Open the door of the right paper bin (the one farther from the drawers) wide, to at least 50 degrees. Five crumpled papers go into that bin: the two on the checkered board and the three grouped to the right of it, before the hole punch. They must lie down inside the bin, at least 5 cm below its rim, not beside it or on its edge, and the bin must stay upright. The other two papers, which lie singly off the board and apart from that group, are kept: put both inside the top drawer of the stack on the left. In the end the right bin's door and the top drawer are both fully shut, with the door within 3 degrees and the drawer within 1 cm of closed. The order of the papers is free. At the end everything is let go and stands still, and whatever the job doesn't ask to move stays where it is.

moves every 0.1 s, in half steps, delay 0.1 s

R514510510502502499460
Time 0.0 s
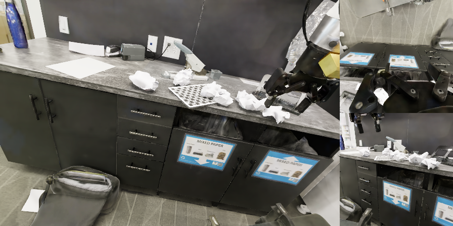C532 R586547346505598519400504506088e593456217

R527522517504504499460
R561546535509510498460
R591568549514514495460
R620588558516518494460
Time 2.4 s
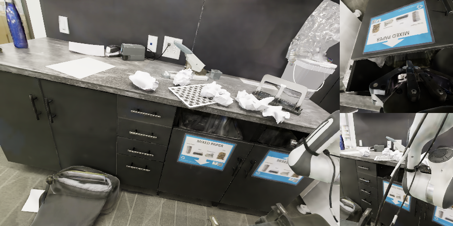C532 R685620403536566566411502546000e631497323

R564550602522504495500
R555544585515504496500
R552542576511504497500
R549546571507504498500
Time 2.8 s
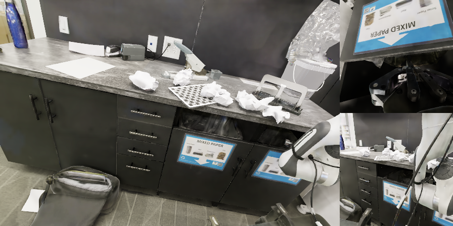C532 R692628415538560570412501547000e635512326

R547548571506504499500
R542544564
R540540555
R532526539
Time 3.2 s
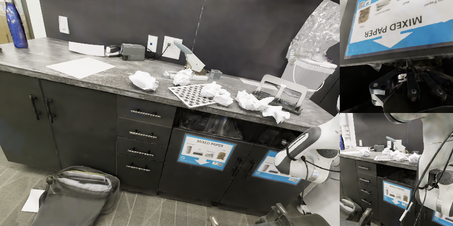C532 R697634424539559571412501548000e636524327

R523514526
R517506516
R512502511
R510500509
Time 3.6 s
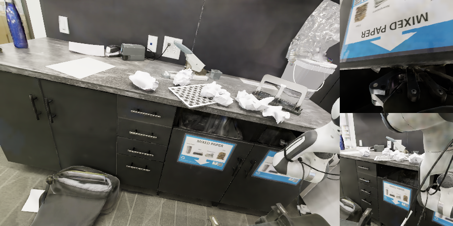C532 R699637428540557572412500548000e636531326

R509500506
R507500504
R504502501
hold
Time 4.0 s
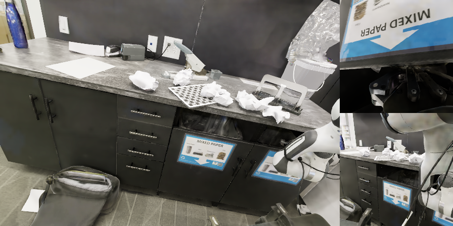C532 R700637428540557572413500549000e636531326

hold
R498508483495500503500
R498512465491502504500
R492514430479506511500
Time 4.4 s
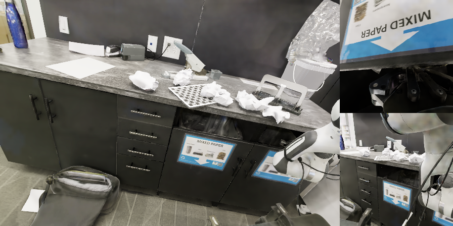C532 R701638428540558571413500549000e637532326

R484516395467508519500
R482518362455512526500
R482518337447514532500
R486518320442514535500
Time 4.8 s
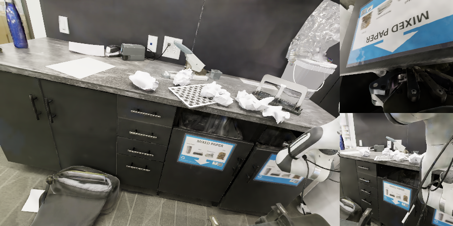C532 R701639421538567563415499553000e638523325

R488516312442514537500
R494512311448514535500
R499508317453514532500
R507506325460512529500
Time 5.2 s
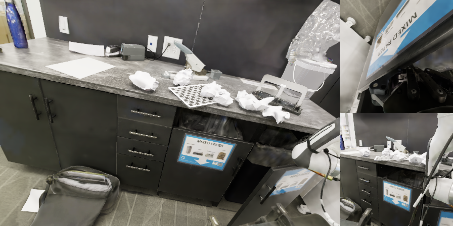C532 R703642404531584544419499558000e642509320

R511504334465512526500
R515502351469510525500
R516502364472508522500
R509500393479504520500
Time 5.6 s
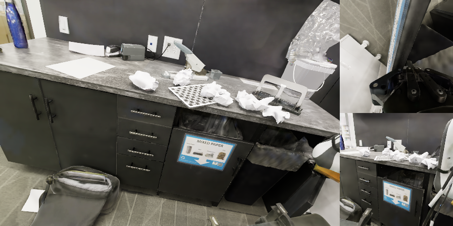C532 R710643380522594525426499567000e649500309

R504496417482502514500
R492494447489498510500
R484492471493496504500
R479490485495494503500
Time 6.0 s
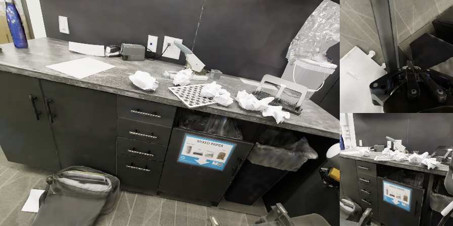C532 R714645369516597517428499570000e654498303

R480488489496494501500
R482488488496494501500
R485488486496494501500
R487488487496496499500
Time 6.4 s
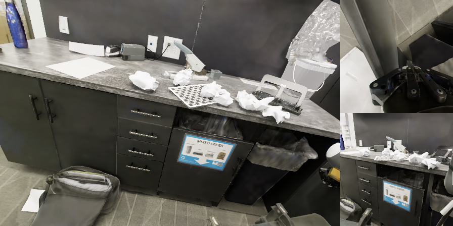C532 R713645369515597517428499569000e654498303

R488488489
R492492492
R497496495
hold
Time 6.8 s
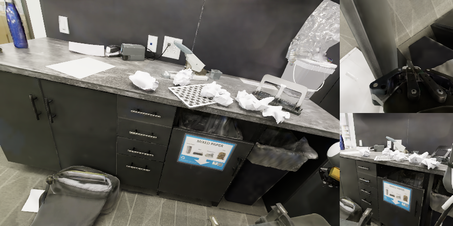C532 R711643368514598516427499568000e653496302

R504502499
R504502501
R503502503
R503502505
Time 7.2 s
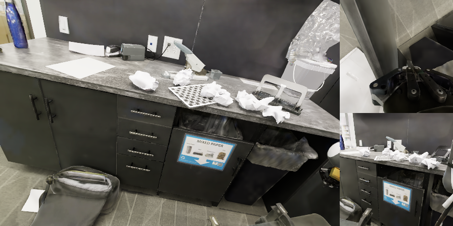C532 R711643367515598515426500568000e652495302

R503502505
R503502505
R503502505
R503502505
R503502505
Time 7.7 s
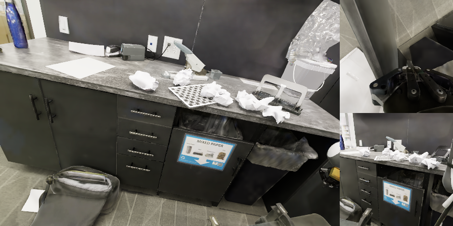C532 R711643367515598515427500568000e652495303

R503502503
R503502503
R503502503
R501502502
R501502502
R502484500
R500464500
R498416500498496500500
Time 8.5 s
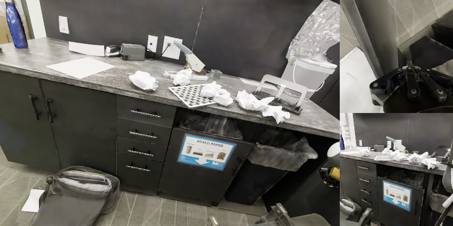C532 R711642368515598516427500568000e652494302

R495372497497494497500
R468328496485480494540
R440300494476466490540
R397298502466448488540
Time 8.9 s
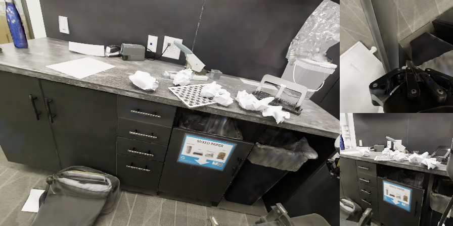C532 R714627371519597516424504565006e647485301

R366308509460434486540
R343328511456424487540
R334344513453416489540
R334358515453410491540
